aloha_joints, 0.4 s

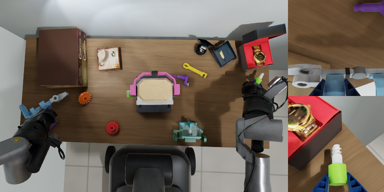R joints 2 -20 -4 -103 -171 -54 135, 400 -422 43, 62 -38 -69, -57 -82 -6, 21. L joints -32 96 -83 -127 1 43 142, 287 422 80, 49 15 -86, -48 87 -12, 22. Camera 292 5 858, 6 4 -100, 1 -100 -4
[-0.565, 1.674, -1.450, -2.212, 0.020, 0.759, 2.486, 0.22, 0.041, -0.354, -0.074, -1.802, -2.986, -0.940, 2.361, 0.20]

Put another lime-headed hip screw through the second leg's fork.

[-0.565, 1.674, -1.450, -2.212, 0.020, 0.759, 2.486, 0.07, 0.043, -0.360, -0.076, -1.826, -2.994, -0.959, 2.356, 0.08]
